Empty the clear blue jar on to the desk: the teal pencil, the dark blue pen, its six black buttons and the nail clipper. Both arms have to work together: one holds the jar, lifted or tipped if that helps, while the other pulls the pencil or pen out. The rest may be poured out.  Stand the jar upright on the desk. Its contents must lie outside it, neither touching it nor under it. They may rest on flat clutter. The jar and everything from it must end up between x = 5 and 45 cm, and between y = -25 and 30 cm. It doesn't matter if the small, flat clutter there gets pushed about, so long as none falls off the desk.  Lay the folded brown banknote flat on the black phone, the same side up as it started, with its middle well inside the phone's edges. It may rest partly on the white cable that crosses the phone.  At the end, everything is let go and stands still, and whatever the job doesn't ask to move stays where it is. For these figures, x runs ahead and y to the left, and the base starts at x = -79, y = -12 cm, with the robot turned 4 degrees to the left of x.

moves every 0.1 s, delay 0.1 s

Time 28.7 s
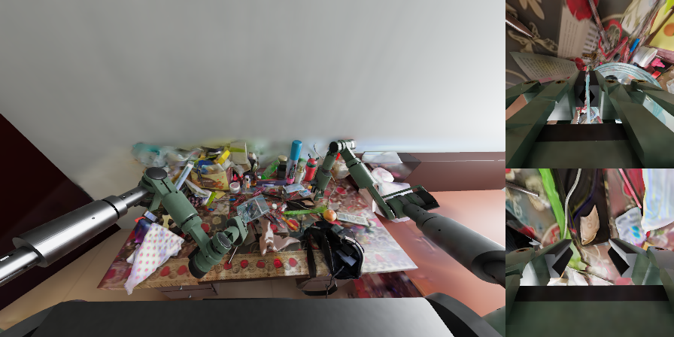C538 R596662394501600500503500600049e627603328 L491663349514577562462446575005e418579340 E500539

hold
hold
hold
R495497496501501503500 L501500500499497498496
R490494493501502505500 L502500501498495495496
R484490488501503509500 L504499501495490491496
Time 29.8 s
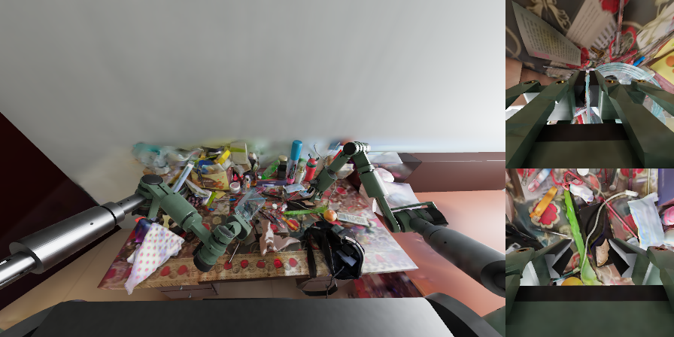C538 R580651382471595508514496599049e630613317 L495662351518579559424473559005e412588337 E500539

R465478474503505518500 L504501506498482481496
R465478474503506518500 L504500507499481481496
R465480475503505518500 L503496507500481481496
R465483477503505517500 L502493507501481481496
R464486480503505516500 L501493507503482481496
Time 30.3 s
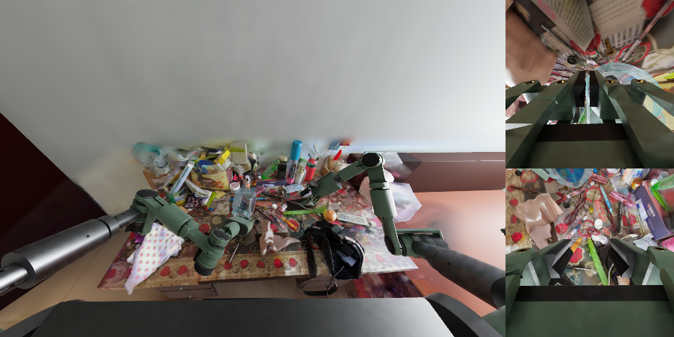C538 R561639369443580517525497597049e627625303 L496660356524571566404506528005e407600331 E500539

R463488481503504515500 L501493507504482482496
R462492483503503514500 L499493507506481483496
R461494485503502513500 L498493507507481483496
R461498488503502512500 L498491506508482483496
R461500490503502511500 L497490505509482484496
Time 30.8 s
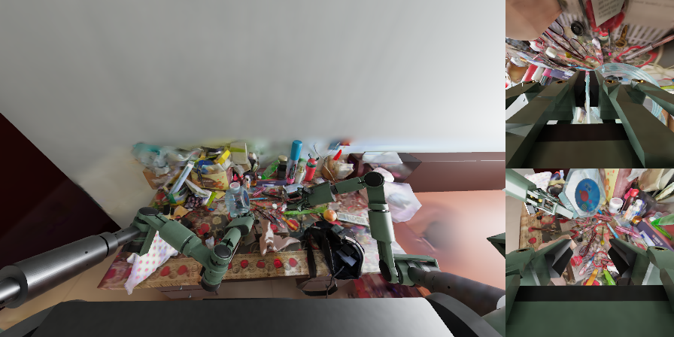C538 R541635361426562525531499595049e616636287 L496655360519555582408538496005e409611322 E500539

R460502491502502510500 L496483506501483486496
R460503492503502510500 L496477506492485487496
R459504492503501510500 L496471508490486486496
R460505492503501510500 L496471507491486486496
R462504493503501509500 L495471507492485485496
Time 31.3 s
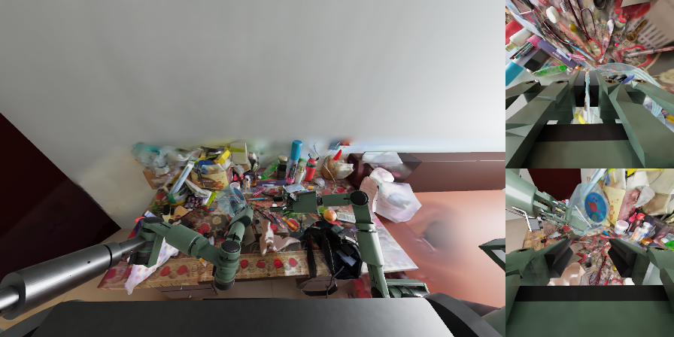C538 R520635357416545530533499594049e602642271 L493644364509558581425557467005e415614317 E500539

R464504493502501509500 L495472506493485485496e511490507
R468503494502501508500 L494475505494487486496e508488509
R472503494501502507500 L495476505496489487496
R480502496501501505500e499501487 L496484504497492491496
R486502497500500503500e507501494 L498491502498495495496
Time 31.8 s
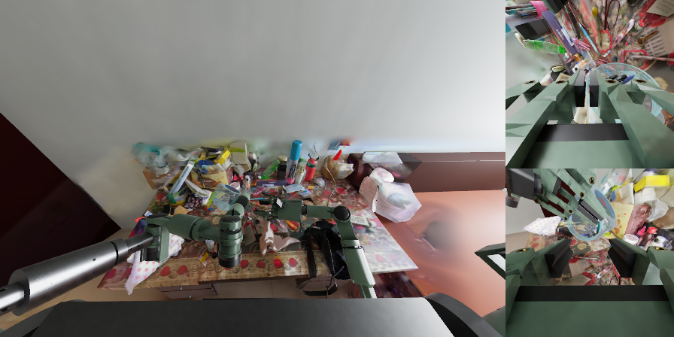C538 R504637353411533533535500594049e593643259 L490632366506564577451569446005e419611319 E500539

R495502500 L499496500499498498496e500494506
Le499494506
hold
hold
hold
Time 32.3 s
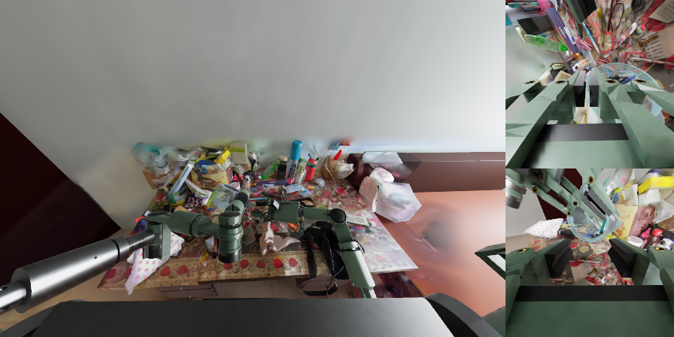C538 R503637354411532533535500594049e593643255 L491631366506565576453569445005e419610320 E500539

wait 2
R497500500501503503494
R493501500501505505494
R485503498500510510488
R480503499500514515488e488496450
R476505498500517518488e486492446
R476506499500518519488
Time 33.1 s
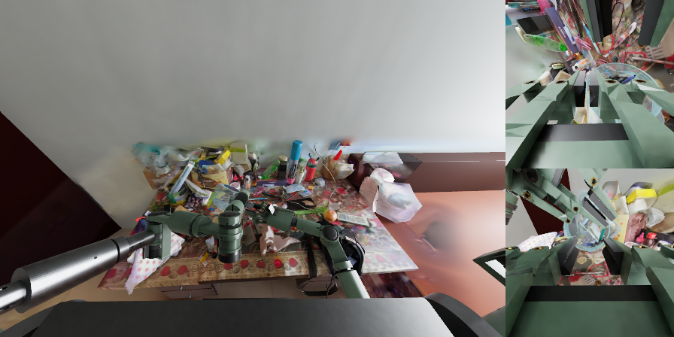C538 R495638355416513552553506585029e586642240 L491631366506565576453569445005e419610320 E500539

R478505501499514516488
R480504504498509511491e484494488
R486501506499504505500e504503504
R492502505
R497500503
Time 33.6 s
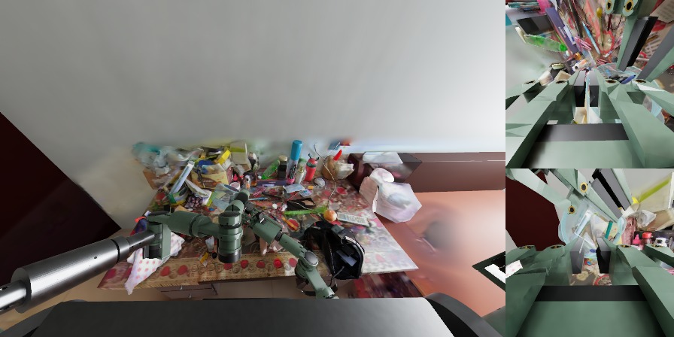C538 R486640356423500563563516576016e580639229 L491631366506565576453569445005e419610320 E500539

Re506502503
Re506502502
hold
hold
hold
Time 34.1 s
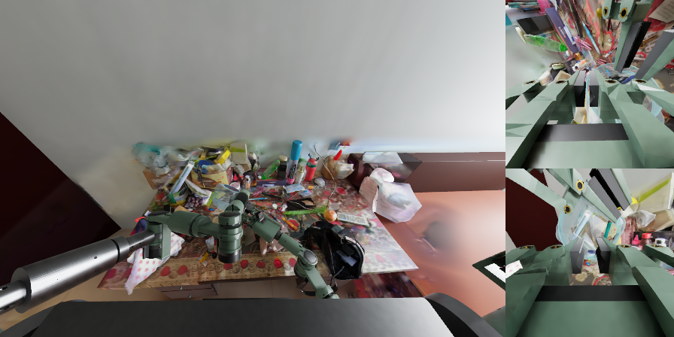C538 R486640356423500563563516576016e582640232 L491631366506565576453569445005e419610320 E500539

R498500501
R496500502
R493501504
R491501505e515507516
R491502505e520508518
R494504505
R495504503
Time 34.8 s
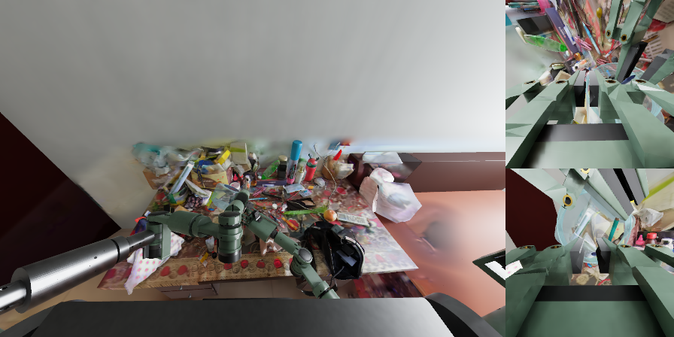C538 R482641359423501563563516576016e585641236 L491631366506565576453569445005e419610320 E500539

R497502502e511503509
Re512504508
hold
hold
hold
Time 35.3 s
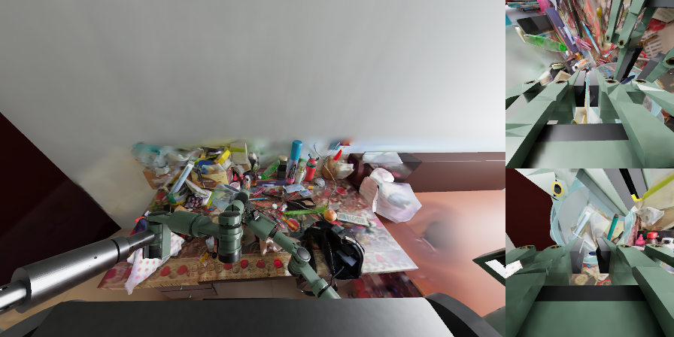C538 R481642359423500563562516576016e587642239 L491631366506565576453569445005e419610320 E500539

R501501500500501500484
R501501500500501501484
R499499500500500501492
hold
hold
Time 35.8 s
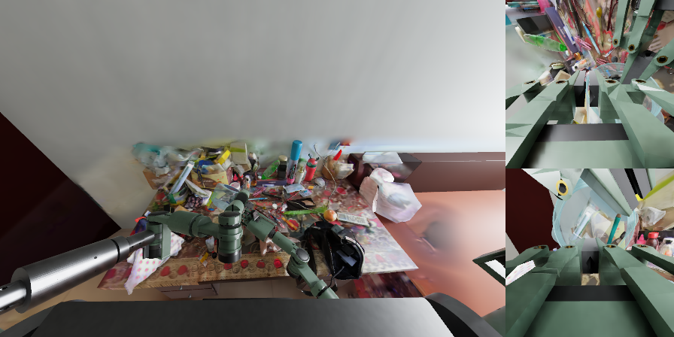C538 R480641358423500563562517576000e586642238 L490631366506565576453569445005e419610320 E500539

hold
hold
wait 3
R502500498500500500516
R505499497500500500516
R509499494499500500515e520503501
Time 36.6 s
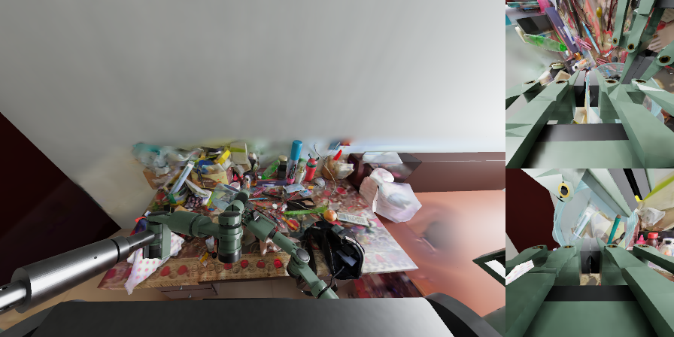C538 R481641358423499564563516576012e588642238 L490631366506565576453569445005e419610320 E500539

R511499491e525503500
R512499490
R512499490
R509499493
R506500495e513501500
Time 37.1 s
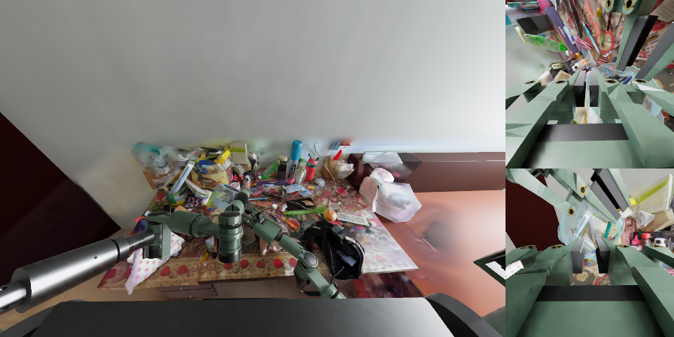C538 R487640354423500564563517576015e595643236 L490631366506565576453569445005e419610320 E500539

R503500498e510501503
hold
hold
hold
R514497500500496496535
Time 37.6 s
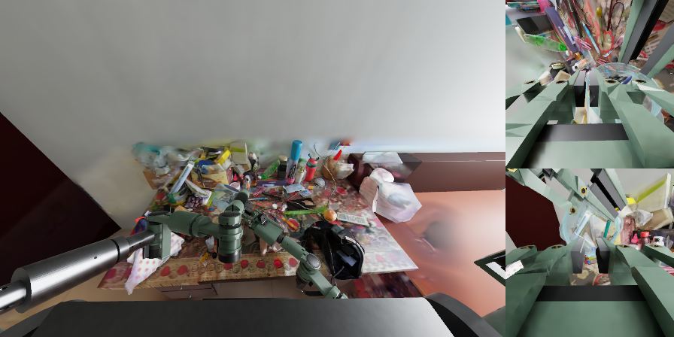C538 R488641353423500564563517576015e603642239 L490631366506565576453569445005e419610320 E500539

R528494500500492492535
R545492502503488485526 L501503500501502502496
R554490501502485483507 L502507499501504504496
R560490503501485482500 L504513497502508509496e495489511
R559488501500485483500 L506519495504512513496e495487513
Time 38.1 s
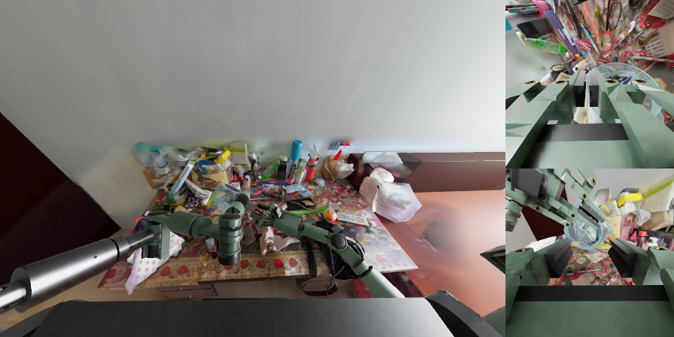C538 R509636352412519544546507589050e631638256 L492634365506564577445566449005e418609321 E500539

R548490502501488486500 L506522495506515516496
R536493501501491490500 L506526494506516517496
R519496502500496495500 L505528493507516517496
R506499501 L505528493509516517496
L504527492510516516496
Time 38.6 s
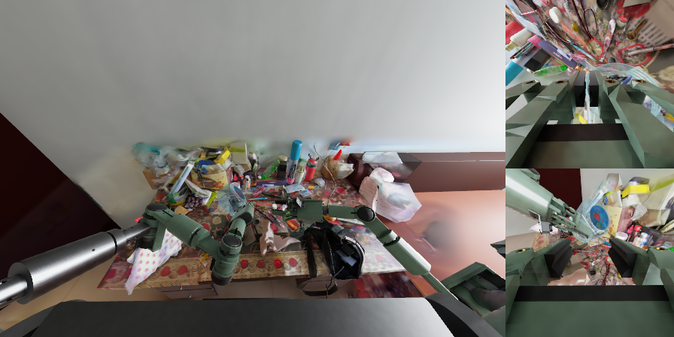C538 R526632353411532533535500594050e649629270 L495647362511557582416549478005e416606325 E500539

L503525492510516515496
L502521493510515513496e498495505
L502517494510514511496e499495505
L501511496508510508496
L500507497505506505496
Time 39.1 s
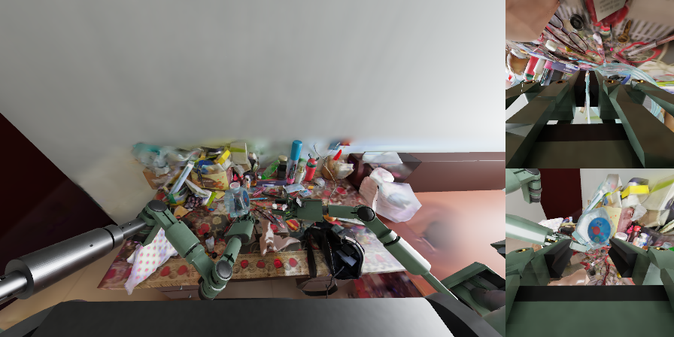C538 R526632353411532533535500594050e649629270 L496658358521546586405530508005e415605326 E500539

L500503499502502502496
hold
hold
hold
hold
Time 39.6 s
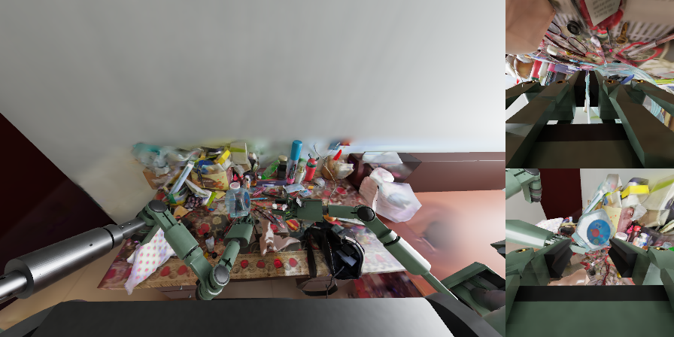C538 R526632353411532533535500594050e649629270 L496658358522545587404528510004e414605326 E500539

R500500500500500500466 L500498501499498499496
R499499500500499500466 L500495502497496497496
R499500500500499500476 L499491504494493493496
R500500500 L499488505492489491496
R500500499500500500506 L498484506491487489496
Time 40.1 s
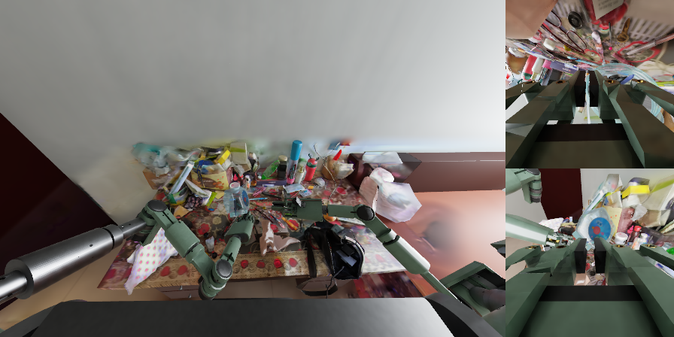C538 R525632353411532533535500594013e649630270 L496655360517549585407536498004e415605326 E500539

L498481506490486488496
R495501499500502502500 L497478507490486487496
R489503497500503503500 L497477506491486486496
R478506493501506506500 L496477506492486486496
R469508491501509510500 L496477506493486486496
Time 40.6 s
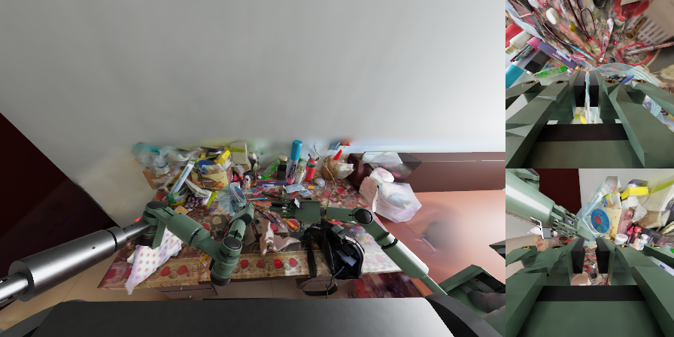C538 R521633353412527538540501592014e643633264 L494643363509560580423555467004e416605326 E500539

R462510487500511512500 L495477506494486485496
R459511486500512512500 L495477505494486485496e504494504
R459511488500511512500 L494480504495487486496e503493505
R461510491499511512500 L495482504497489488496
R466507500499509510500 L497488503498492492496
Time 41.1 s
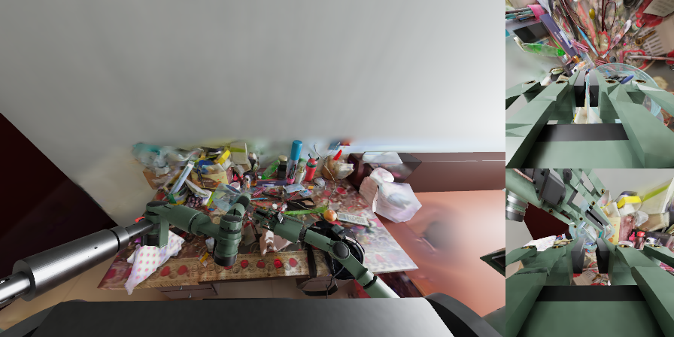C538 R501638347417509556556509582014e622641245 L491633366506565576450568446004e418604326 E500539

R470505506499507509500 L498492501499495495496
R476502512500505507500 L499497500500498497496
R481500516498504506500e454503488 Le498493506
R486499510499503504500 Le499491507
R492500507500502502500
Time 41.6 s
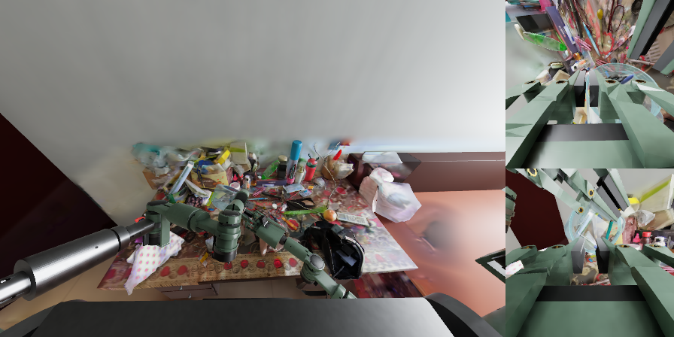C538 R489640352422500563562514577014e605643239 L490631366506565575456570443004e418603326 E500539

R496501503e494500501
hold
hold
hold
hold
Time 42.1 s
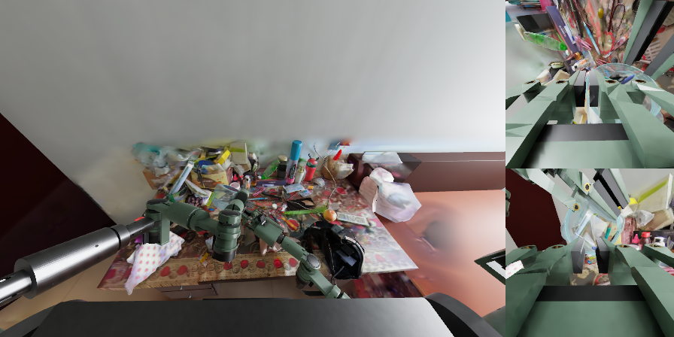C538 R488641353422500563562516577014e602643239 L490631366506565575456570443004e418602327 E500539

hold
hold
R498500502499501497500
R496500504499502494500
R493498509501503489500
R490500511500504487500
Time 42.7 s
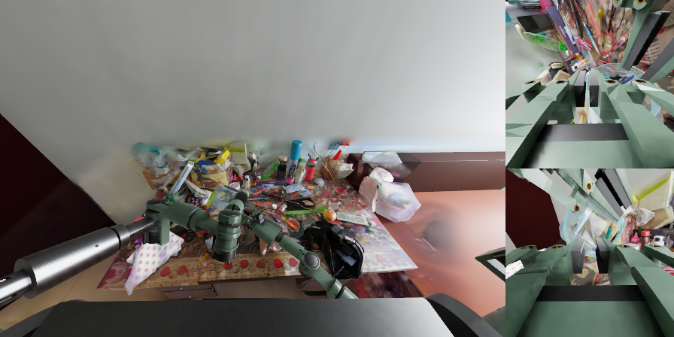C538 R486639355424506564565512575014e602643242 L490631366506565575456570443004e418602327 E500539

R488504511499504491500
R488505510499502497500
R491505507e508504518
R494504506e517506521
R498504504
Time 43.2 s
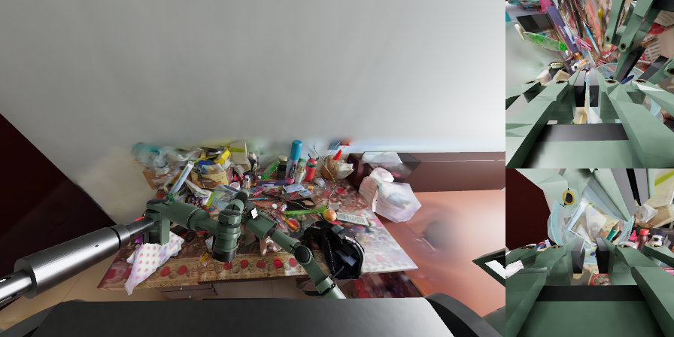C538 R482642360427513567568508572014e587642238 L490631366506565575456570443004e418602327 E500539

R498503501
hold
hold
hold
hold
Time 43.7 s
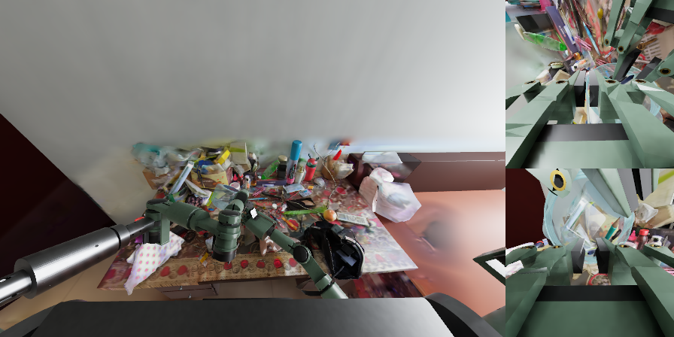C538 R481643360427513568569508572014e589643241 L490631366506566575456569443004e418602327 E500539

hold
R500501500
Re507502505
Re507501505
hold
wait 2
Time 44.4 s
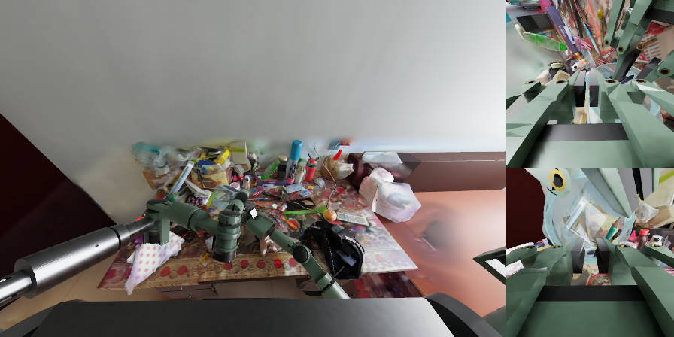C538 R481643360427513568569508572014e590643242 L490631366506565575456569443004e418602327 E500539

R500501500500500500495
R500500500500500500495
R500500500500500500492
R500500500500500500494
R500500500500500500495
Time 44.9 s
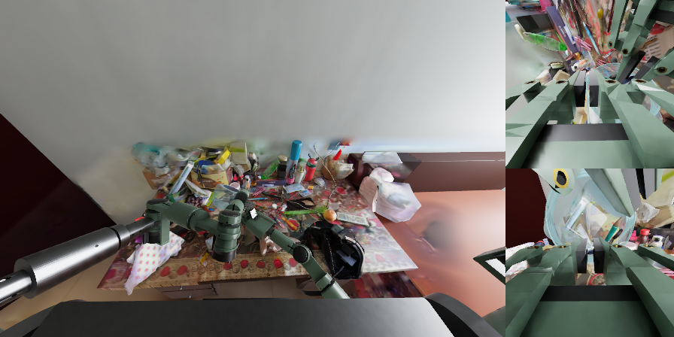C538 R481643360427513567569508572006e591643242 L490631366506565575456570443004e418602327 E500539

R500500500500500500495
R500500500500500500495
R500500500500500501495
R500500500500500500504
hold
hold
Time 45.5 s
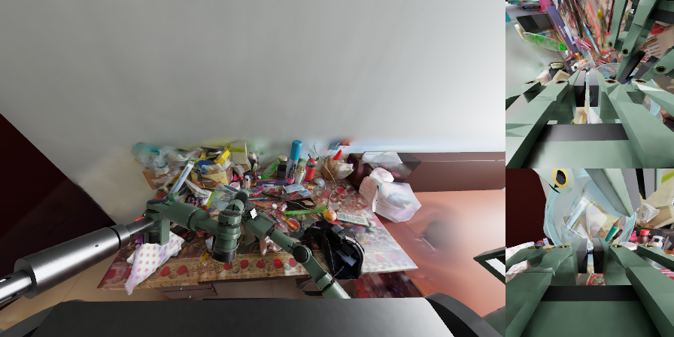C538 R481643360427513567568508573006e591643243 L490631366506565575456570443004e418602327 E500539

hold
hold
R502499498
R503498496
R506497492e511500496
R510496489e515500494
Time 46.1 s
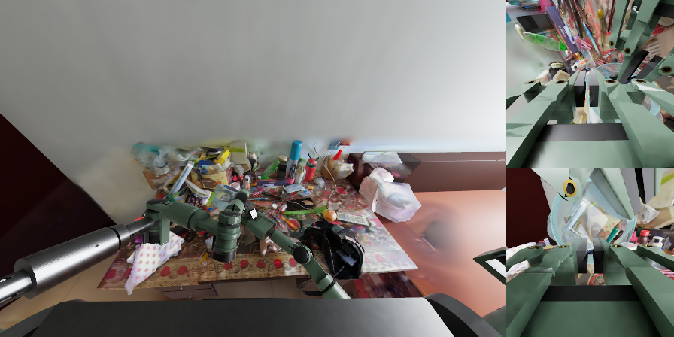C538 R482642358427512567568509572006e593643240 L490631366506565575456570443004e418602327 E500539

R517494483
R520491477
R523491473
R525490471
R524491473
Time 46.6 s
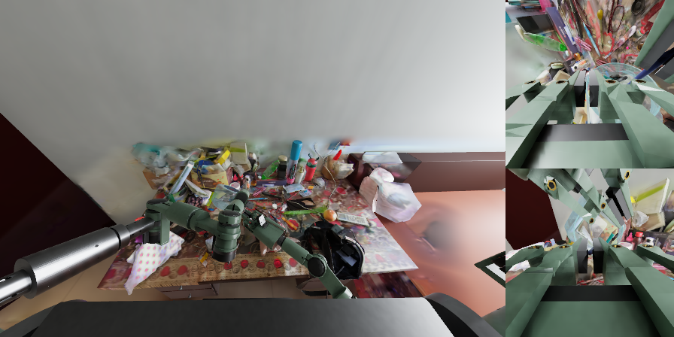C538 R492636345427512567568508573005e601641230 L491631366506565575456570443004e418602327 E500539

R522492476e525493479
R515495483e520495487
R510498489
R505499495
hold
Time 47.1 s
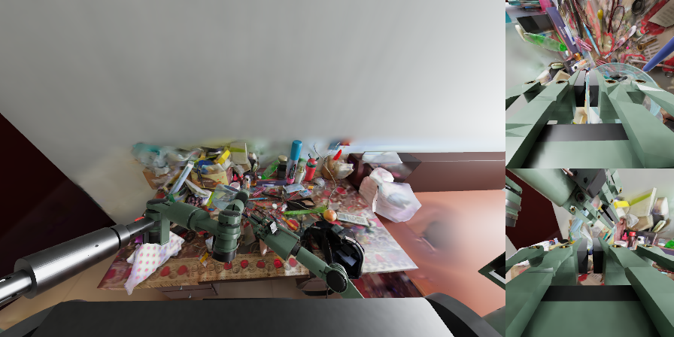C538 R499634339427513567568508573005e609639223 L491631366506565575456570443004e418602327 E500539

hold
hold
R500506500
R501513500
R501524502499501499500e514501509
R500532503498501498500
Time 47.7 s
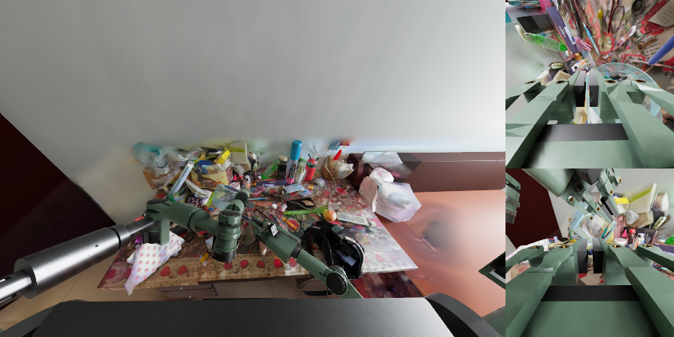C538 R500640338428514568569509572005e605638221 L491631366506565575456570443004e418602327 E500539

R490534512493506491500
R481532521487511485500
R474528524483514484500
R473527527482514482500e431499538
R481522520488510484500
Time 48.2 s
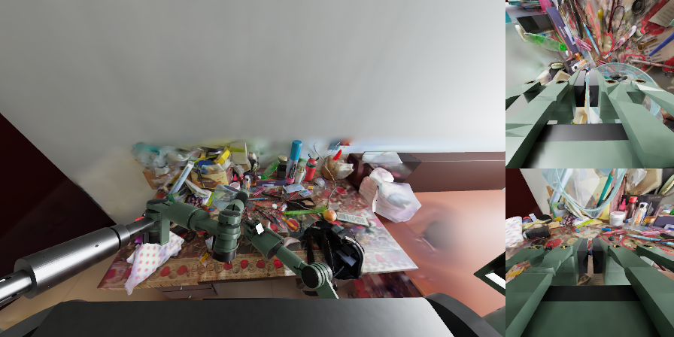C538 R490657347446545571581508558005e577635219 L491631366506565575456570443004e418602327 E500539

R492520516493508486500e493514551
R499515503498504493500e509511529
R504512495
R505511494
R503508496e518507512
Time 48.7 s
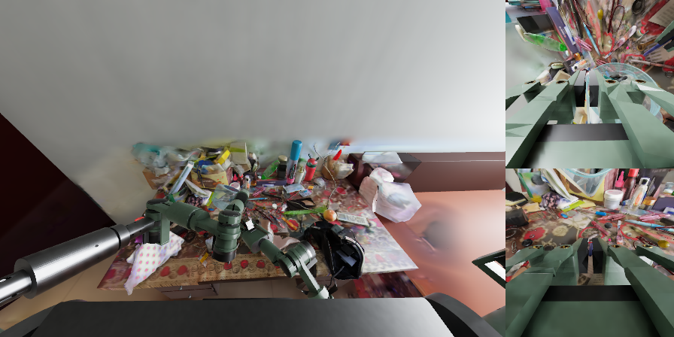C538 R489664349457554572586501551004e576639233 L491631366506565575456570443004e418602327 E500539

R502504498e515507515
R502501501501499498506
R500499500500500499506
hold
hold
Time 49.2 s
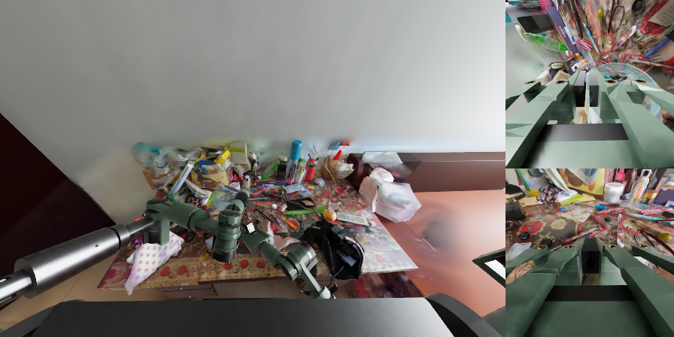C538 R490666348457556571586501551000e580640235 L491631366506565575456570443004e418602327 E500539

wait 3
R500500500500500500540
R500500500500500500540
R500500500500500500540
R500500500500500500522
R500500500500500500509
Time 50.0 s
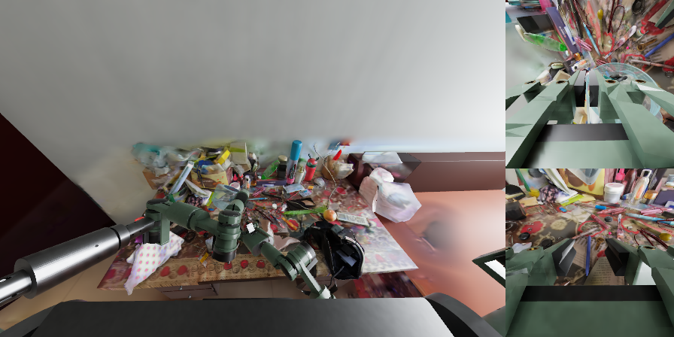C538 R490666348457556571586501551047e579640235 L491631366506565575456570443004e418602327 E500539

hold
hold
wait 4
R502495499499499499500
R505490498498499499500
R512479497496498498500e514507530
